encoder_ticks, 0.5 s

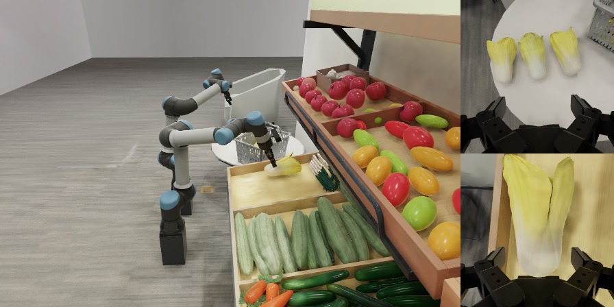R joints -210 -89 74 -90 -70 -33, 578 -331 354, 38 17 -91, 13 -98 -13, 85. L joints -133 -77 62 -97 -105 49, 400 775 348, 43 8 -90, -6 -99 -12, 85. Camera 304 -1731 1091, 3 90 -44, 100 -4 0
-338,1031,2888,1029,1249,1672,85,531,1177,2758,946,855,2606,85

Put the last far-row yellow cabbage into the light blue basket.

-328,1037,2915,994,1247,1683,85,531,1177,2758,946,855,2606,85
